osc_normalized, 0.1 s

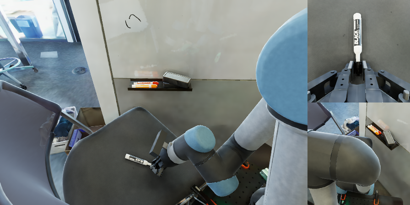R 384 187 -9, 43 22 -88, 48 -88 1, 17. Camera 129 414 648, 55 -48 -68, -65 -76 0

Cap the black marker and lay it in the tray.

[0.000, 0.000, 0.000, 0.000, 0.000, 0.000, 0.99]
